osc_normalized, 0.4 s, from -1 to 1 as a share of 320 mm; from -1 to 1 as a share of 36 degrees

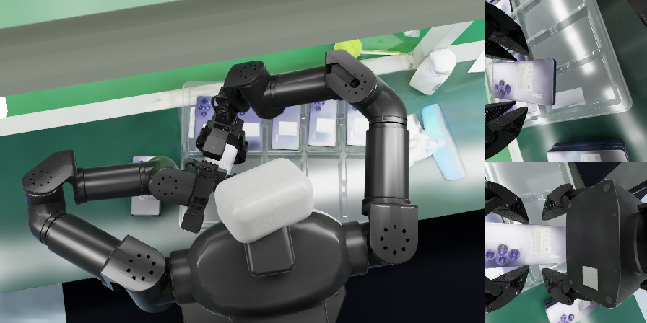R 290 62 92, -37 19 -91, 47 88 0, 78. L 264 75 90, 27 -15 -95, 47 88 0, 92. Camera 11 47 1700, 16 -3 -99, -17 -99 0

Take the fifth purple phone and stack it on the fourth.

[0.000, 0.000, 0.000, 0.001, 0.000, 0.000, -0.40, 0.000, 0.000, 0.000, 0.000, 0.000, 0.000, -0.41]
